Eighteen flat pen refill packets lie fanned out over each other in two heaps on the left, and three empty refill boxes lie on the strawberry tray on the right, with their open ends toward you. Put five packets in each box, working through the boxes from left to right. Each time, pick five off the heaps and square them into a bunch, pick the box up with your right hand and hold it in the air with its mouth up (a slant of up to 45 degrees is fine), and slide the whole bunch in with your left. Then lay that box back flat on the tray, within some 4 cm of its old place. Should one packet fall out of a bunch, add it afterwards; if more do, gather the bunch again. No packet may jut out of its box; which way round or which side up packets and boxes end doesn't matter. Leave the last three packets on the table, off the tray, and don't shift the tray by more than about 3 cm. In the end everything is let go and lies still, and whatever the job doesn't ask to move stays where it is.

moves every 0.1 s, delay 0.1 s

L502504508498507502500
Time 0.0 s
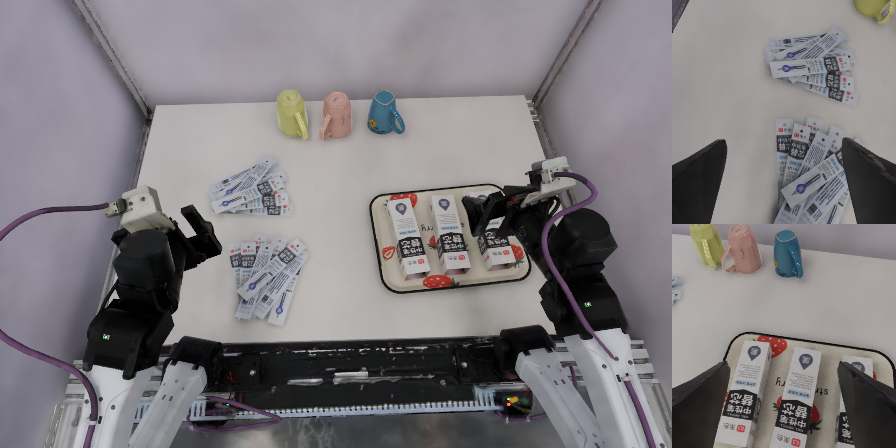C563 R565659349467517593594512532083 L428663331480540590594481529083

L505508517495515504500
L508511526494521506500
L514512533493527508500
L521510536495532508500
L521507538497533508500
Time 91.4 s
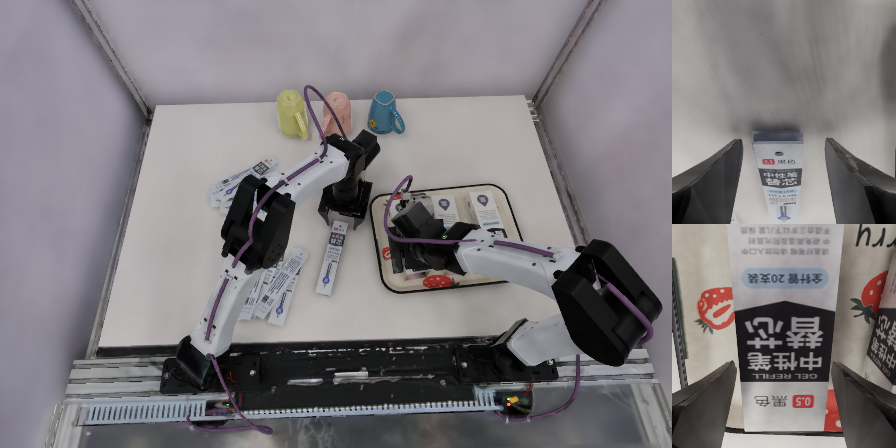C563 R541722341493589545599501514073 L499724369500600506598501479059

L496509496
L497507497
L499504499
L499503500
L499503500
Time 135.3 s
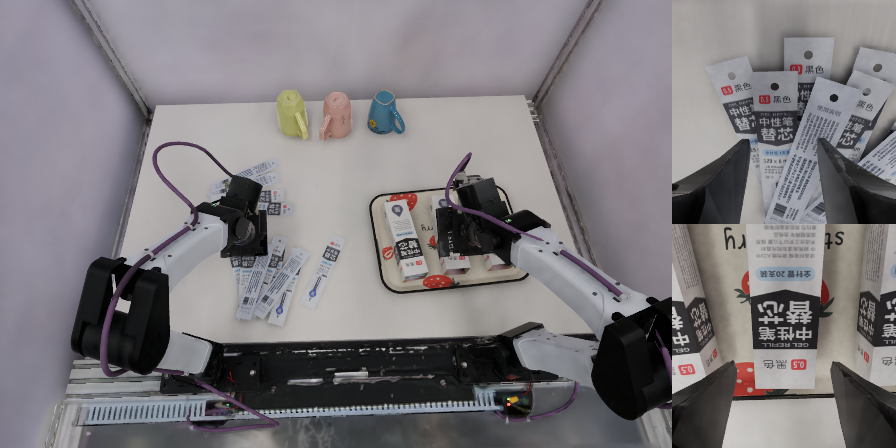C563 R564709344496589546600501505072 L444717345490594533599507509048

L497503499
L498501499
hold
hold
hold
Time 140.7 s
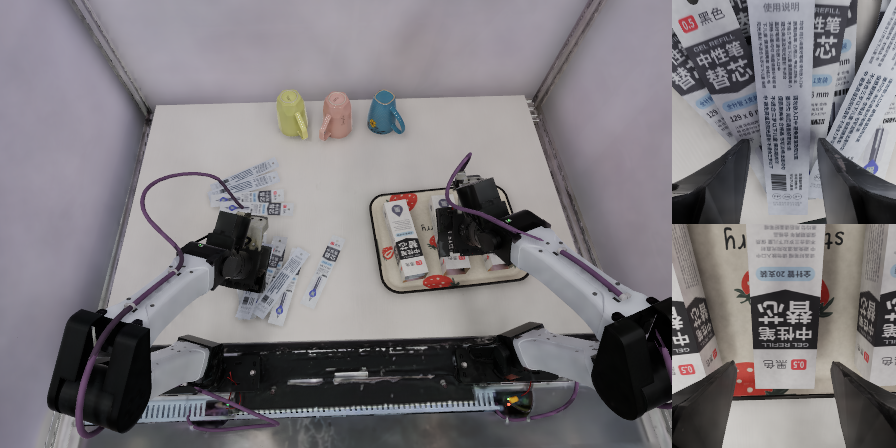C563 R564709344496589546600501505072 L448722329513594531598493480048

L500500500500500500480
L500500500500500500485
L500500500500500500495
L500500500500500500495
L500500500500500500495
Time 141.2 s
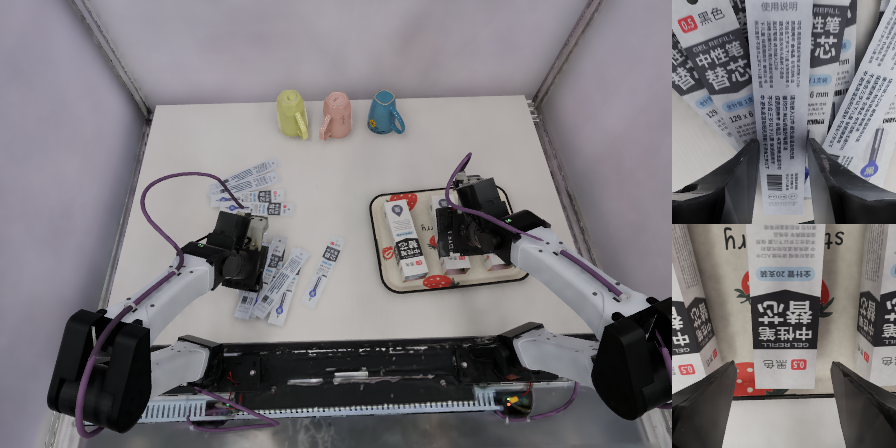C563 R564709344496589546600501505072 L448722328513594531598493480034

L500500500500500500505
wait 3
L500481500
L500462500
L512457502500501501500
L525457505501503501500
L535475501499504503500
L536488499497501504500
L536494502498499505500
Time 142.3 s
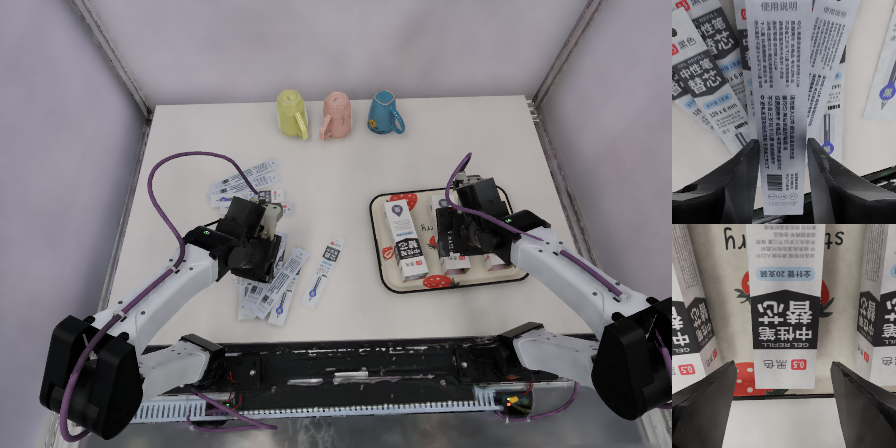C563 R564709344496589546600501505072 L459711330517594530595493470034

L538494507501498504500
L540494511503498503500
L541496513503498503500
L542499516504498502500
L542501518505498501500
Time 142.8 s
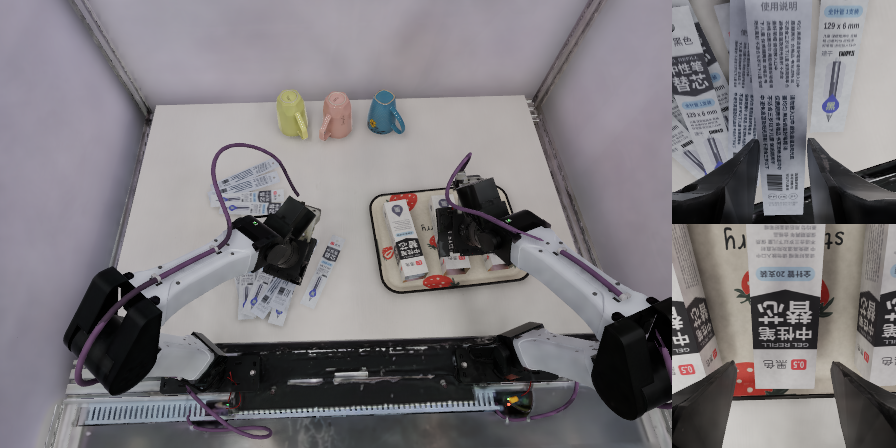C563 R564709344496589546600501505072 L475713330513596526593497464034

L531498516506497500500
L524502515506497500500
L519503515506497500500
L519506515506498500500
L517505514505498499500
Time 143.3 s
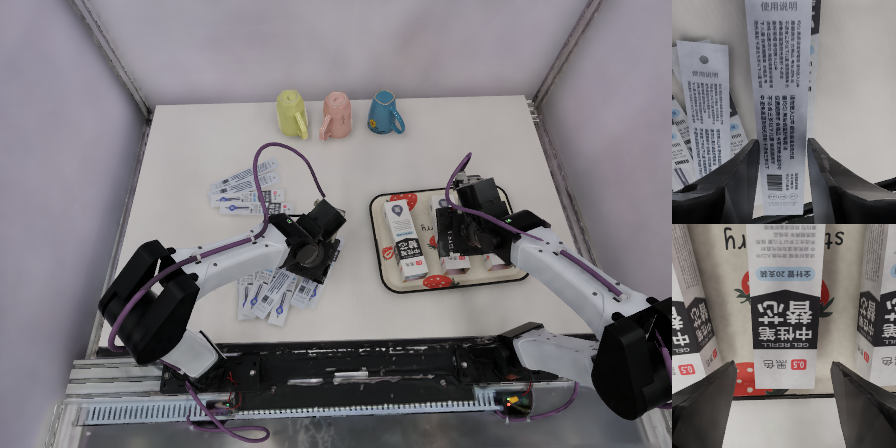C563 R564709344496589546600501505072 L483717332511596526593500462034

L513503514506498498500
L510500514506497498500
L508501513505497498500
L505503510504497499500
L503505509503497500500
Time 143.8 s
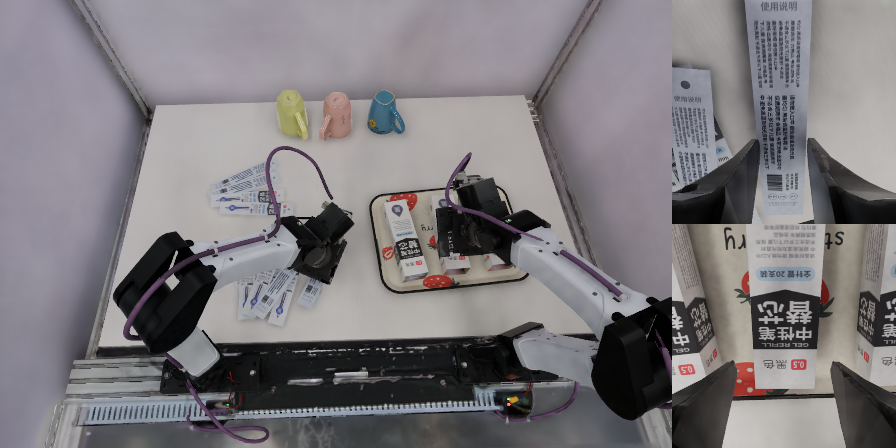C563 R564709344496589546600501505072 L486720334512595528592499462034

L502506508503497500500
L501506506503497500500
L500503505503497500500
L499501504503497501500
L499500505503497501500
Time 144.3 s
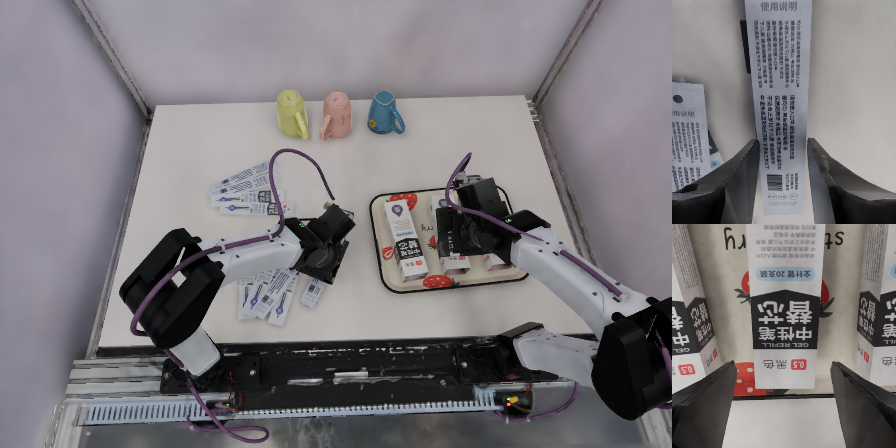C563 R564709344496589546600501505072 L487722335513595529592499462034

L498499505502497501500
L498499505502497501500
L498500504502498501500
L498500503
L499500502
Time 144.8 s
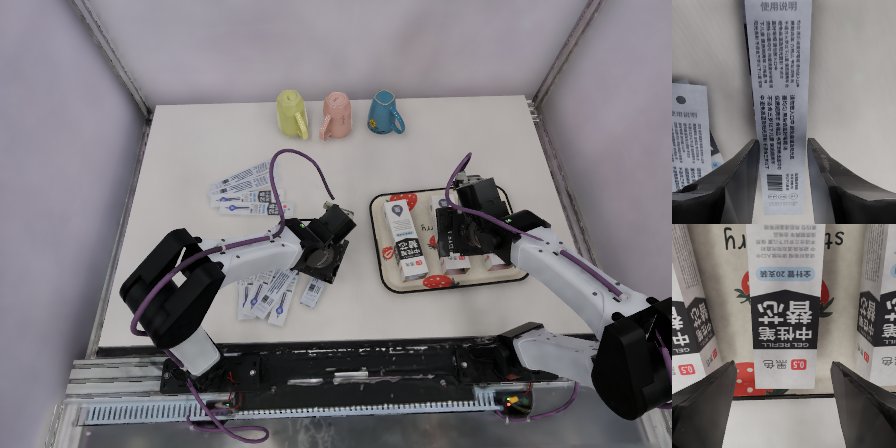C563 R564709344496589546600501505072 L487722335512594531593500463034

hold
hold
hold
hold
L499500500499500500515
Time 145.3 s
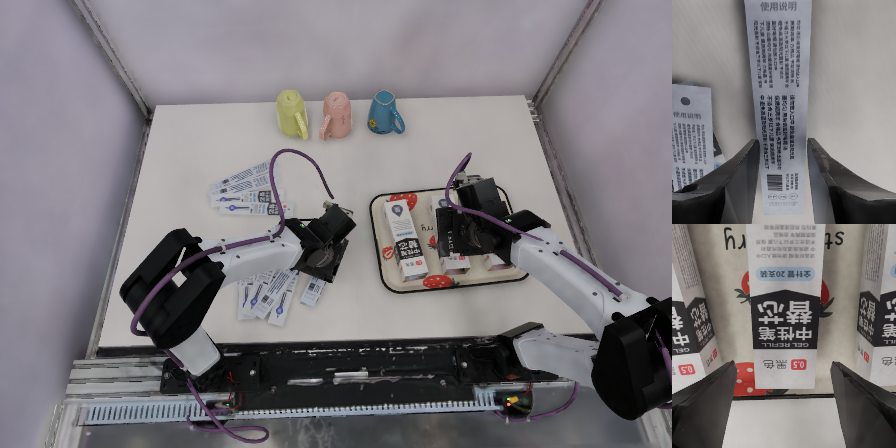C563 R564709344496589546600501505072 L487722336512594531593501464034

L499499500499500500515
L499499500499500500513
L500498499
L500480499
L500462499
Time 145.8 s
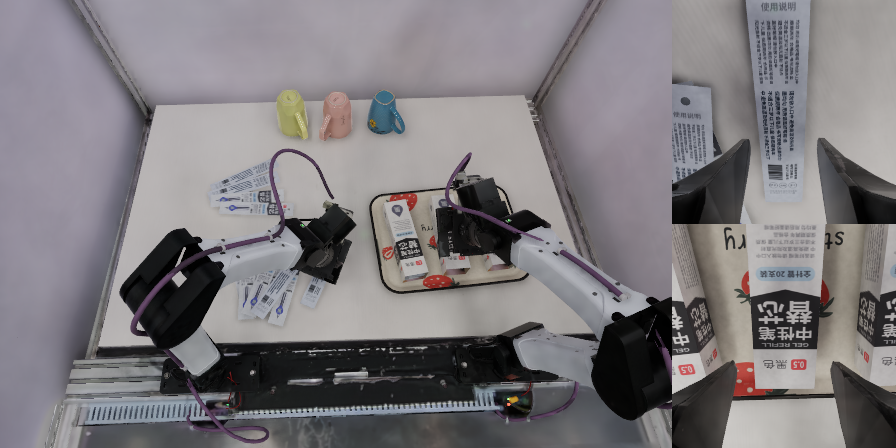C563 R564709344496589546600501505072 L487722336511594531593501464048

L490457499500502500500
L481456500501505500500
L465470496501507501500
L456485495500509503500
L463497492498508503500
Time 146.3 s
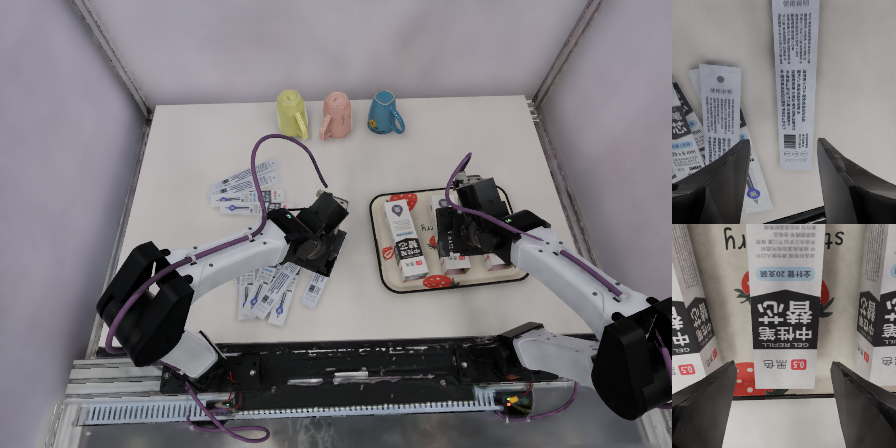C563 R564709344496589546600501505072 L481710337512593534593502462048

L468504490497509504500
L475505493498510502500
L476505494499509501500
L481502497500508500500
L491501500501507498500
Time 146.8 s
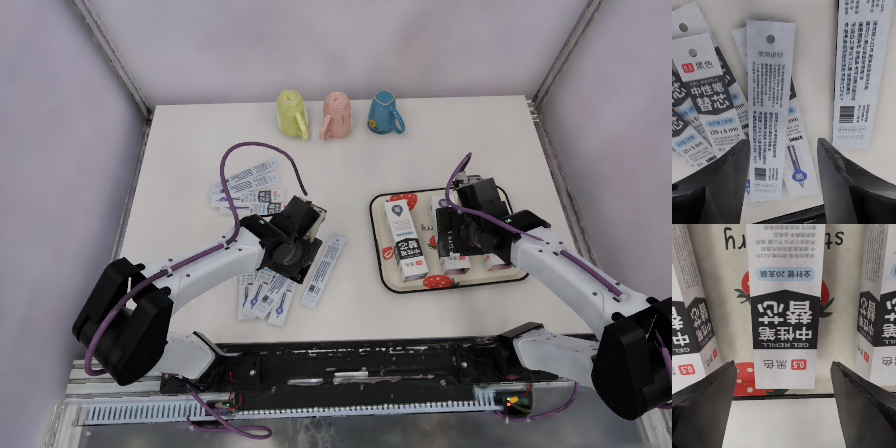C563 R564709344496589546600501505072 L468714333508595530590506457048

L496503502502507497500
L497505501501506497500
L497504501501505497500
L499502502502505497500
L500502503502505497500
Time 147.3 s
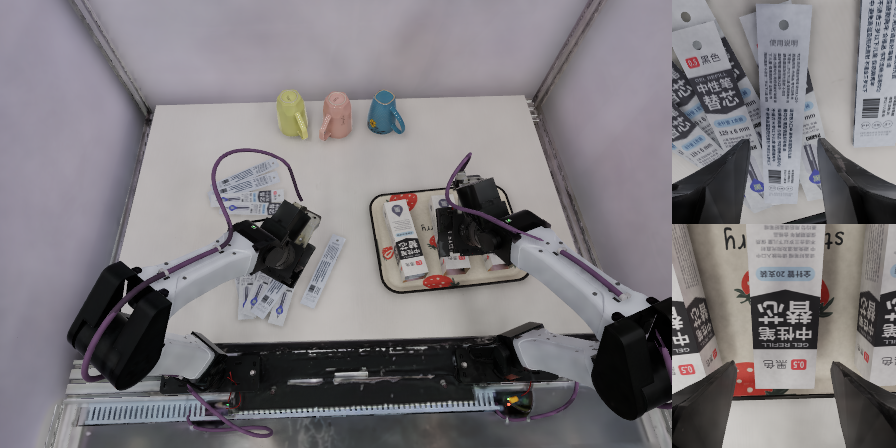C563 R564709344496589546600501505072 L466717333509595530588507453048

L499502502502505497500
L501499503502504497500
L502497502501503497500
L504495502501503497500
L504495502501502497500
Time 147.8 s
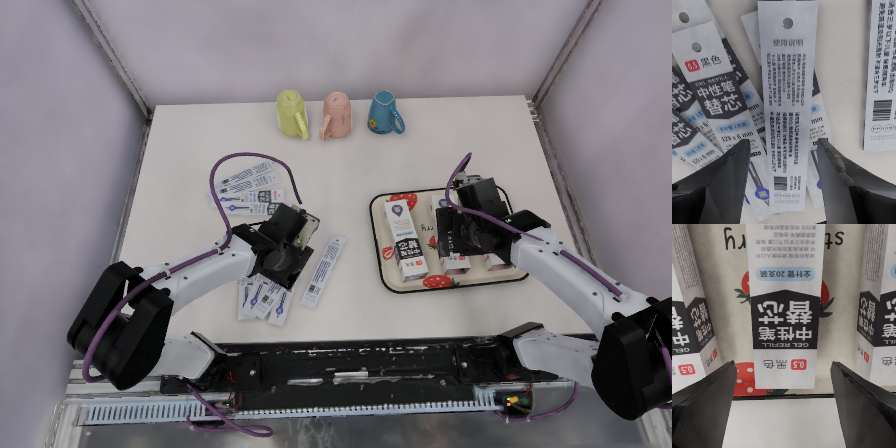C563 R564709344496589546600501505072 L465719333509595530587507451048

L503495502501502497500
L503495502501502497500
L503495502501502497500
L502496501
L502498501
hold
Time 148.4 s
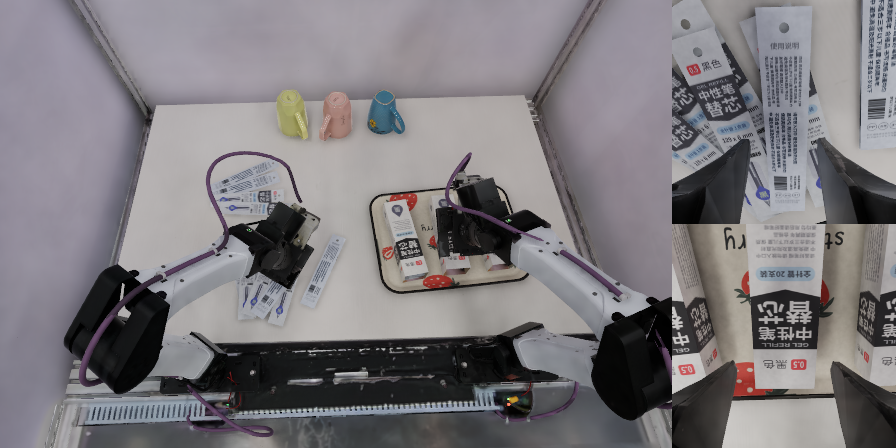C563 R564709344496589546600501505072 L465718334512594531586505449048

hold
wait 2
L499505500
L499508500
L498511500
L498511499
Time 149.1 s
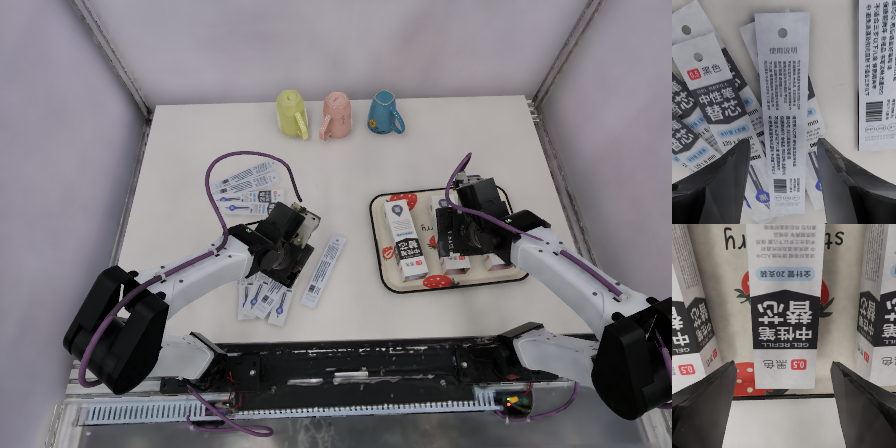C563 R564709344496589546600501505072 L466718334513594532586505450048

L498512499
L499512499
L498513498
L498512497
L498510498
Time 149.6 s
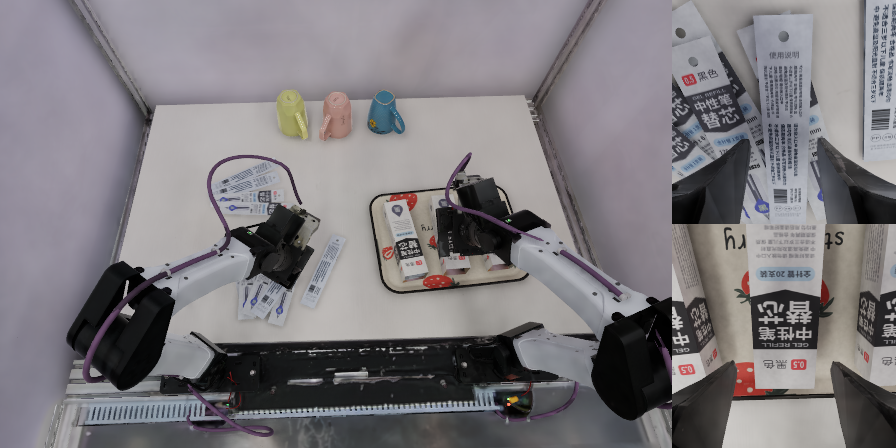C563 R564709344496589546600501505072 L465721334513594532586505450048

L499507498
L499506498
L498505497
L498506497
L498505497
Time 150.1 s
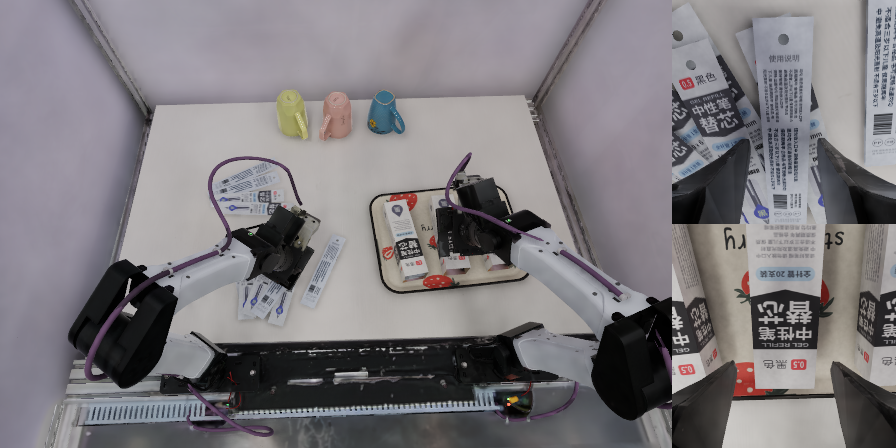C563 R564709344496589546600501505072 L465722334513594532586505450048

L499503498
L499501499
hold
L500500499500500501480
L500500499500500501480
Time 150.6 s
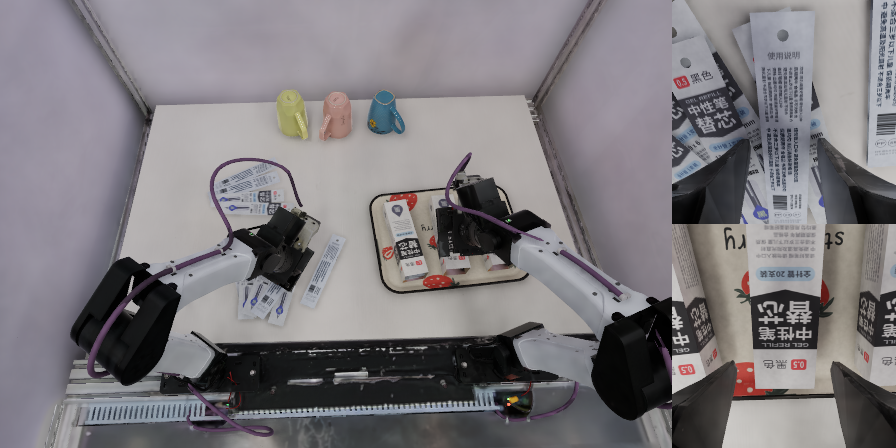C563 R564709344496589546600501505072 L465723334512594531586505450044

L500500499500500501485
L499500499500499501495
L499500500500499501495
L499500500500499501495
L499500499500500500505
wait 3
L500481499
L500462499
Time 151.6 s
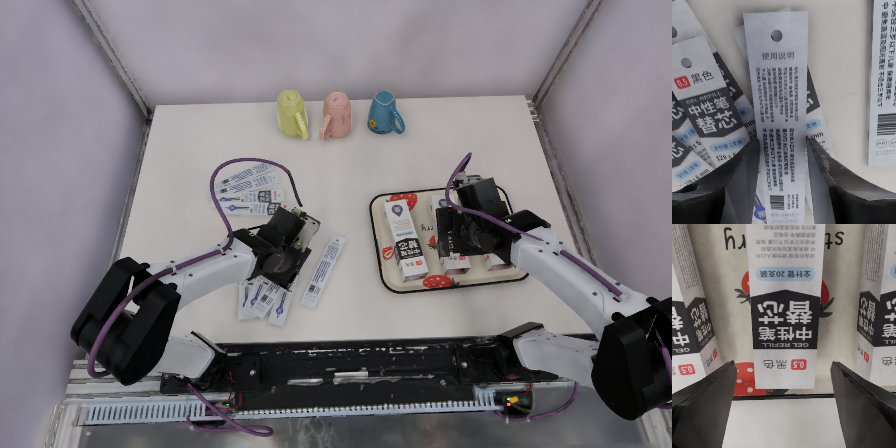C563 R564709344496589546600501505072 L465723334512594531586506450034

L507456502500498500500
L516455507501496498500
L526469507500495498500
L531482505498495499500
L537492507497494500500
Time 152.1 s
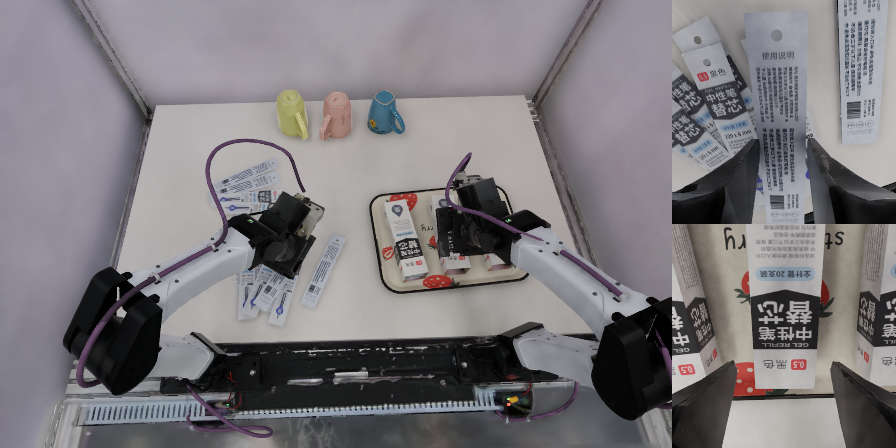C563 R564709344496589546600501505072 L471711336513594531587504451034

L542496511498493499500
L542500513500492498500
L539502513501492497500
L528500511502493497500
L523503512503494497500
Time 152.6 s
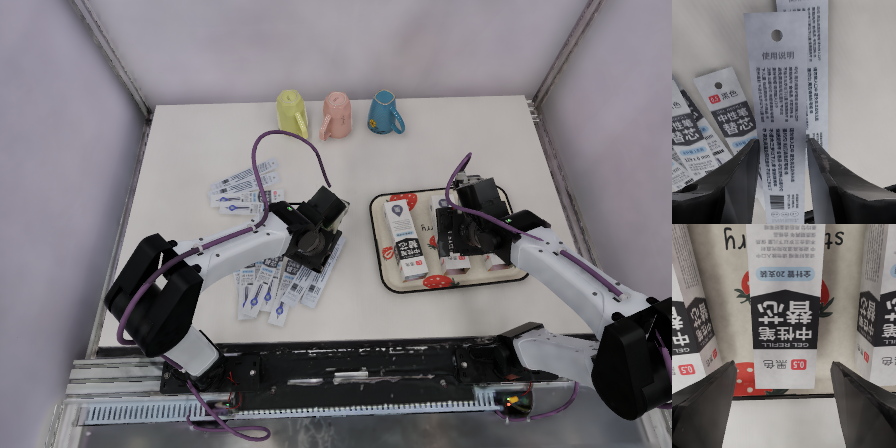C563 R564709344496589546600501505072 L484714338510596527590502456034

L520504513504494496500
L520505513504495496500
L518505512504497496500
L516503512504498496500
L514502512505499496500
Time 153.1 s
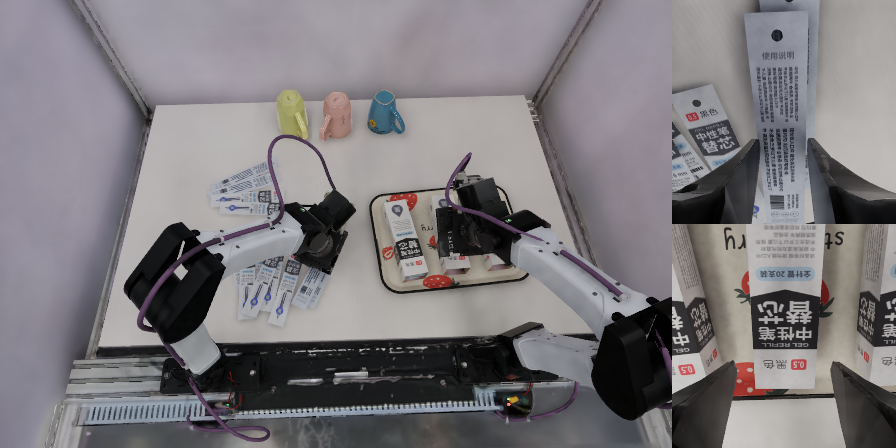C563 R564709344496589546600501505072 L486719339510596526592502461034

L513502510505499496500
L511504509504499497500
L509505507503500498500
L507506505
L505504504
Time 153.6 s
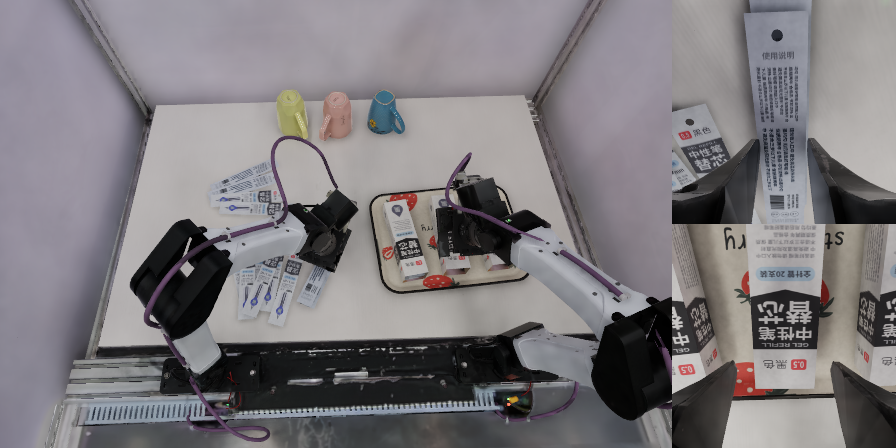C563 R564709344496589546600501505072 L489721341511595528592500461034

L505501503
L504500503503500499500
L504500502
L504500502
L504499502
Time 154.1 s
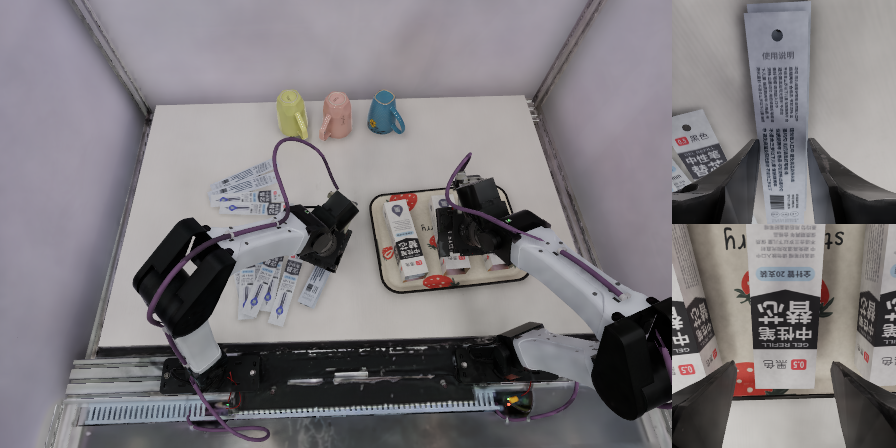C563 R564709344496589546600501505072 L489722341512595529592501461034

L503498503
L501499502
hold
hold
hold
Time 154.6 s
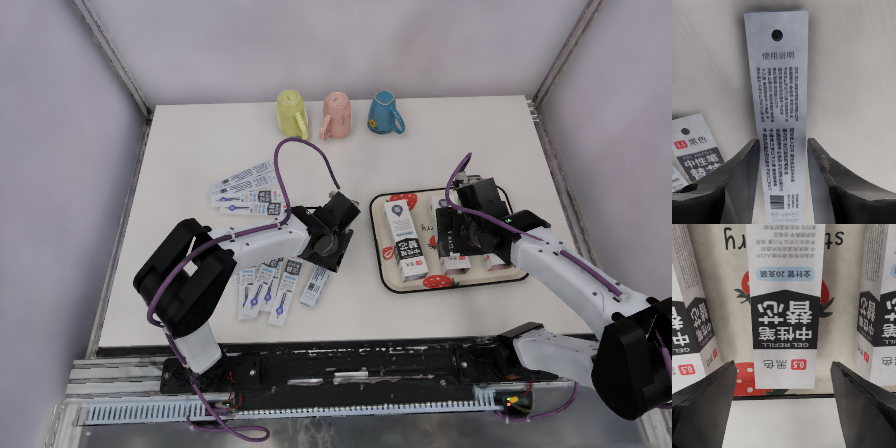C563 R564709344496589546600501505072 L490721342512594531592501462034

hold
L500499500500500500515
L500499500500500500515
L500498500500500499513
L500498500
L500480500
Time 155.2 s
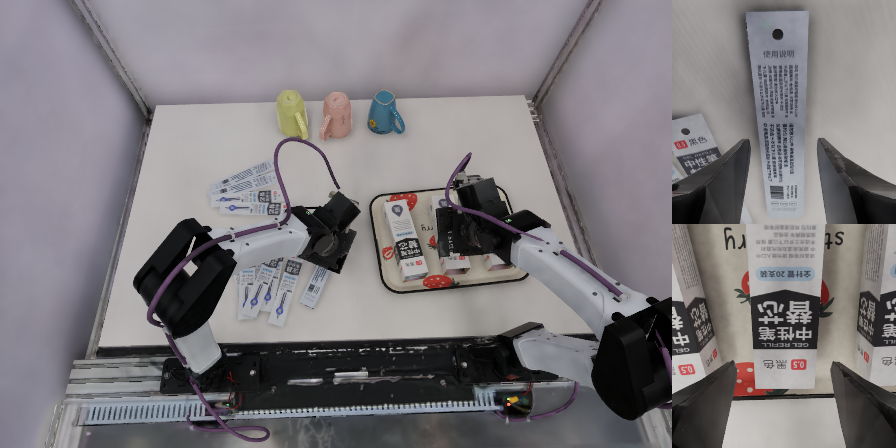C563 R564709344496589546600501505072 L490721342512594531592501462048

L500462500
L488458504500499500500
L477457509501497500500
L461473510501496502500
L450488511499496504500
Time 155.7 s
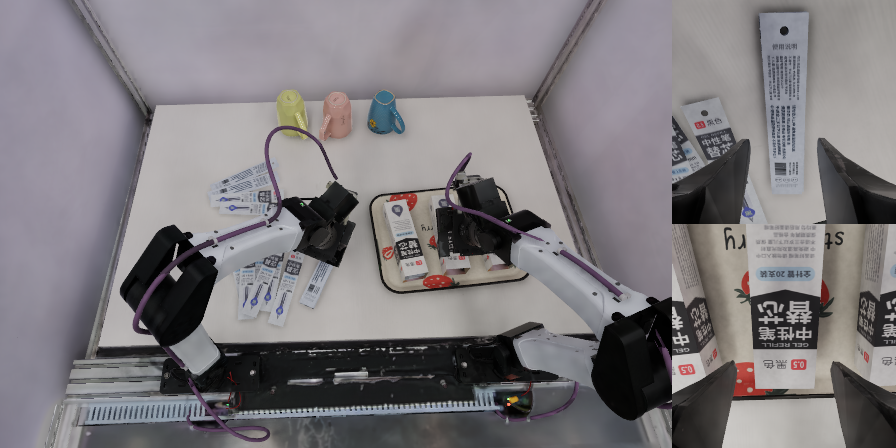C563 R564709344496589546600501505072 L486711343512594533593500464048

L448500511499497505500
L448506508498498506500
L464505504498500504500
L471504505500501502500
L475504506501501501500
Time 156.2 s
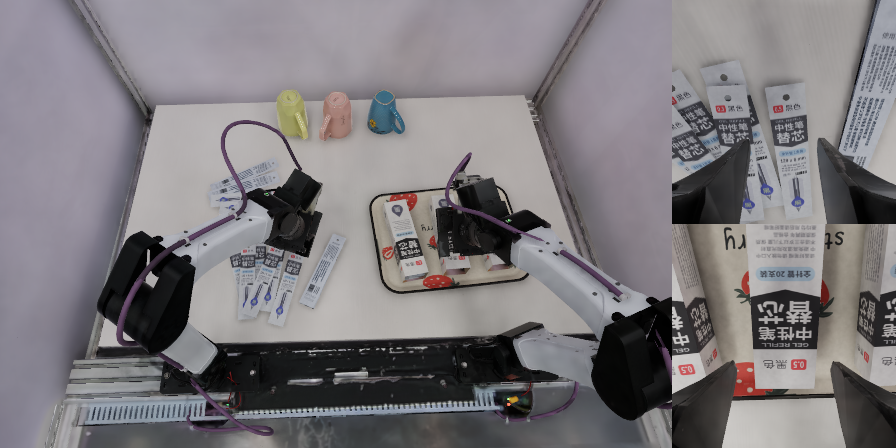C563 R564709344496589546600501505072 L470713347505595532596505471048

L475505507
L481502508
L488503508502501499500
L493504507502502499500
L493506507
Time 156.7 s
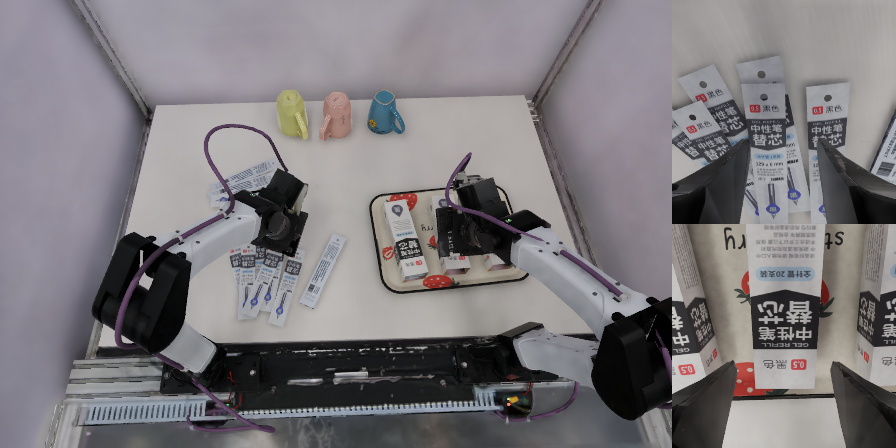C563 R564709344496589546600501505072 L463715348502595532596507473048

L492507506
L493507506501501499500
L493508505
L494509504
L494509504500501500500
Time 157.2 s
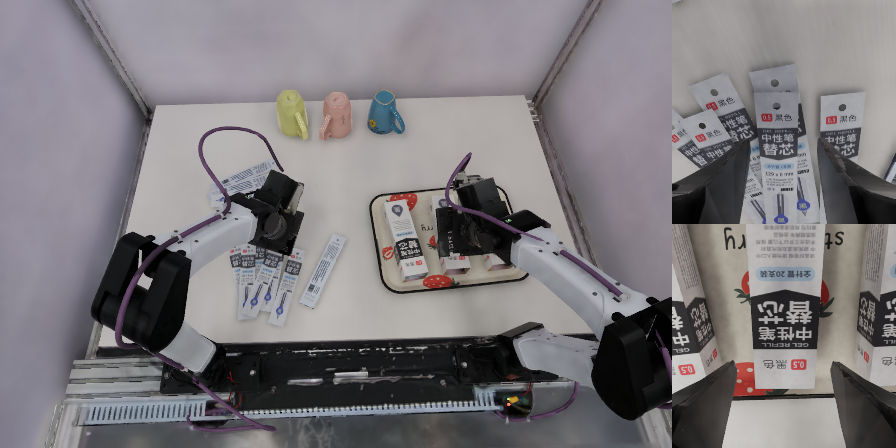C563 R564709344496589546600501505072 L460717350502594535596508474048

L495508502
L497506501
L497504501
L498504501
L498504500
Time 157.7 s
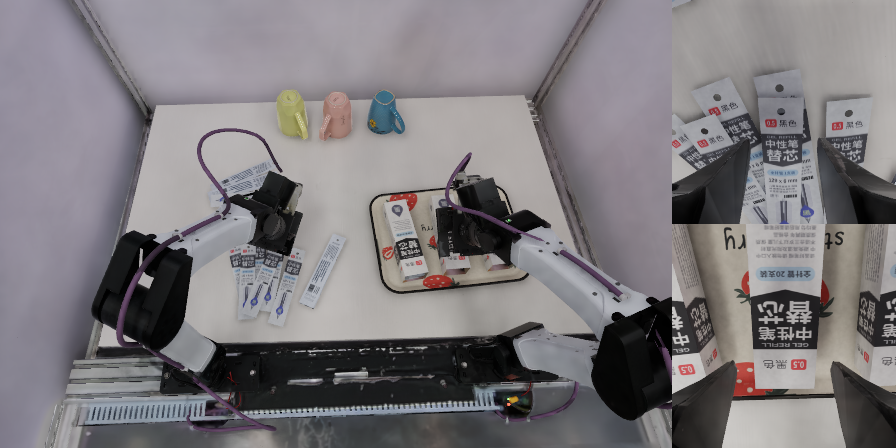C563 R564709344496589546600501505072 L460718350502594535596508473048

L498504500
L498503500
L499502500
hold
hold
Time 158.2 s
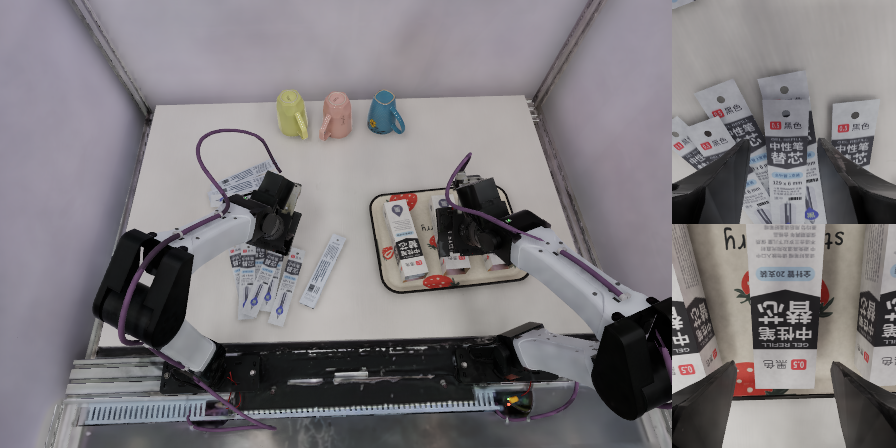C563 R564709344496589546600501505072 L459719351502594534596508473048

hold
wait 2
L499490498
L498479495499500499500
L495479488
L493479484500499498500
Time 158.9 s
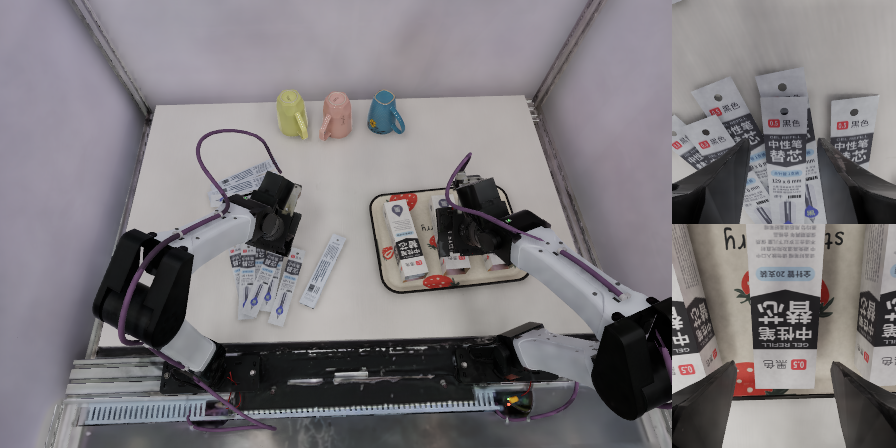C563 R564709344496589546600501505072 L458718349502595532596507472048

L493483484
L493490483
L494500484
L496504488497500500500
L497506491
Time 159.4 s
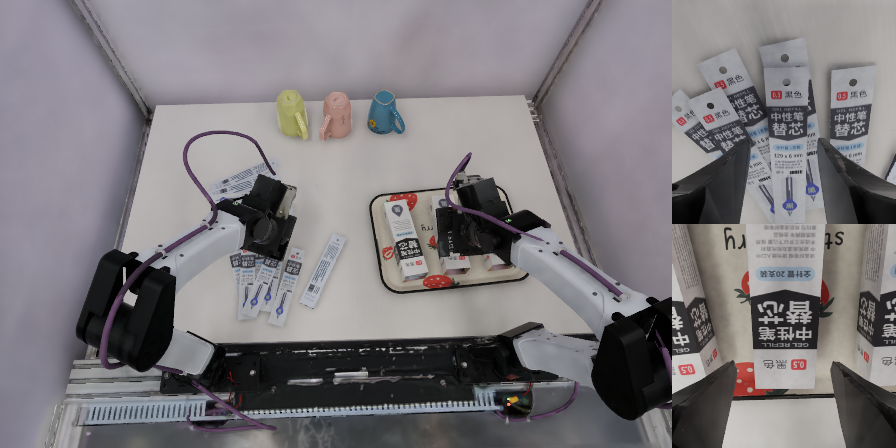C563 R564709344496589546600501505072 L457716345504594534596506472048

L498506494
L499506497
L500506500501499498500
L501503501
L501502501
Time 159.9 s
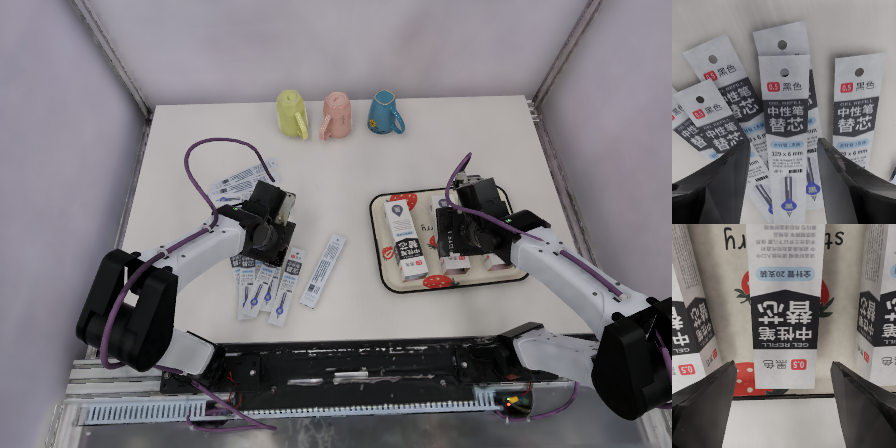C563 R564709344496589546600501505072 L456718343504595532596505472048

hold
hold
hold
hold
hold
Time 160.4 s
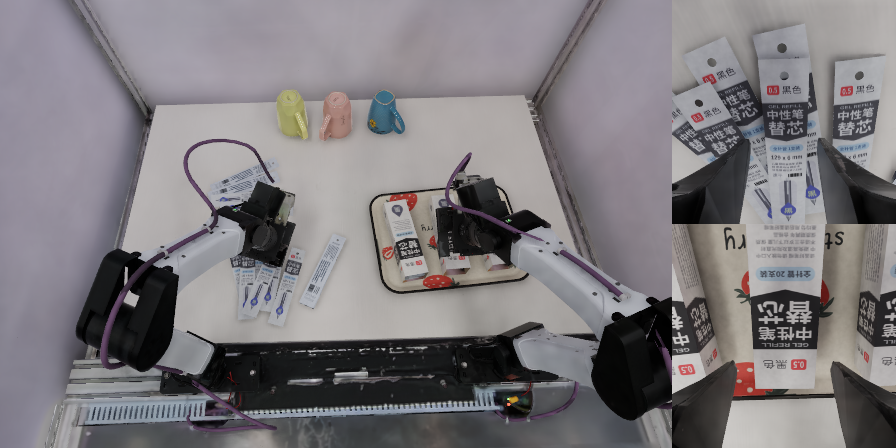C563 R564709344496589546600501505072 L456719343505594533596505472048

L500503500
L500506500
L500509500
L500508501
L501508502
L501508502
L500508502
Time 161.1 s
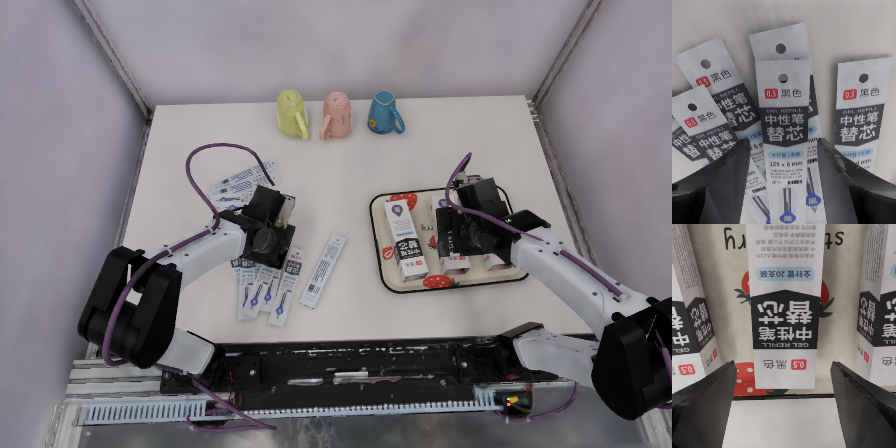C563 R564709344496589546600501505072 L456722343505594533596505472048

L500508501
L500505501
L501503502
hold
hold
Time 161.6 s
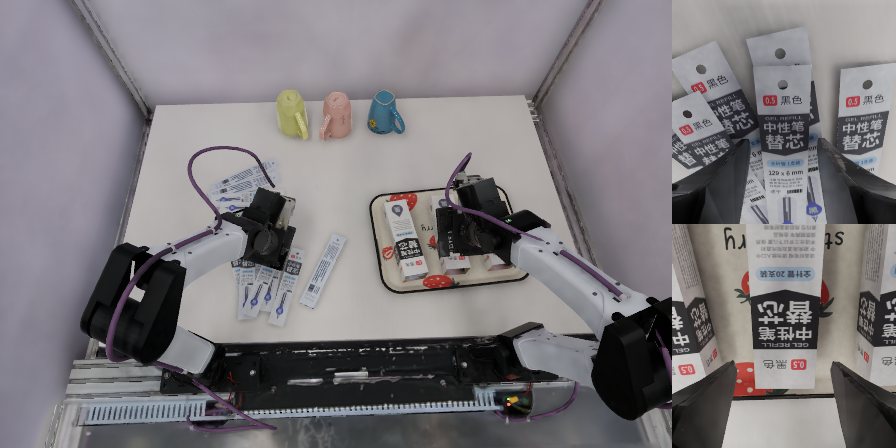C563 R564709344496589546600501505072 L456723343505594533596505473048

L500501500500500500480
L500501500500500500480
L500501500500500500485
L499501500500500501495
L499501500500500501495
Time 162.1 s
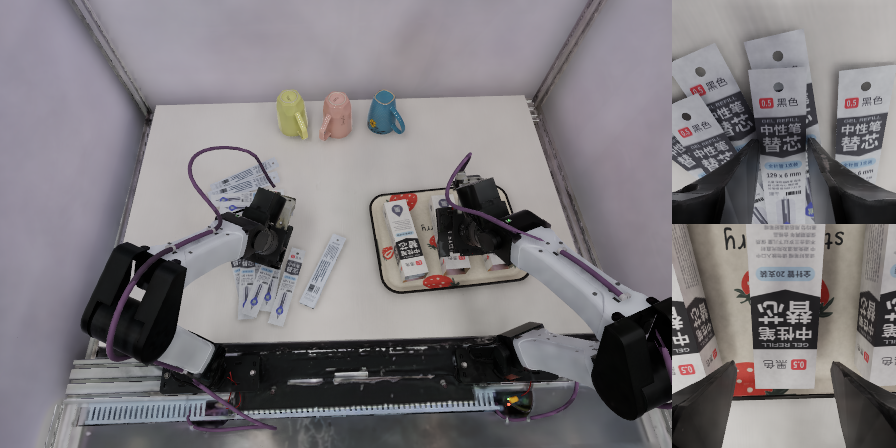C563 R564709344496589546600501505072 L457723344505594533596504473034

L499500500500500501495
L499500500500500501505
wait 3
L500482499
L500462499
L509455500499502500500
L519451503501503498500
L529464502500503498500
L536477496498504499500
